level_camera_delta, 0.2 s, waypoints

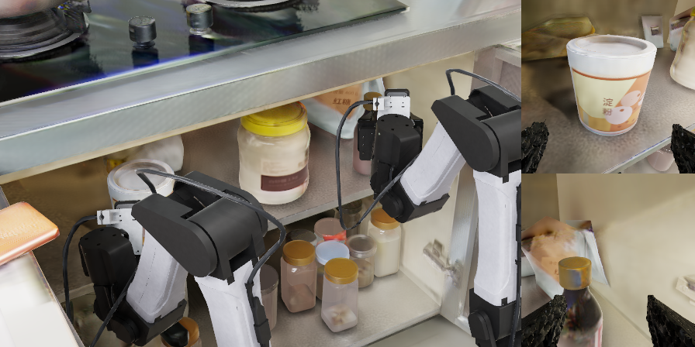R 218 719 1302, 14 -7 99, 99 -4 -15, 64. L -214 785 1050, -1 12 99, 100 -2 1, 94. Camera 861, -1 54 84, 100 2 0

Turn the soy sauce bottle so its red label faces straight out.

R494500500500463503500 L500500500500500500501
